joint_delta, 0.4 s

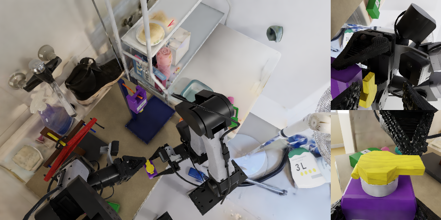R joints -4 122 9 57 -81 -58, 185 5 190, 15 98 -15, 99 -15 4, 56. L joints 8 108 50 -68 63 41, 213 28 255, -14 -92 -36, -9 -36 93, 44. Camera 71 30 987, 32 -23 -92, -58 -81 0

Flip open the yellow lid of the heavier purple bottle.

R500500500500500500460 L469482474603522415499
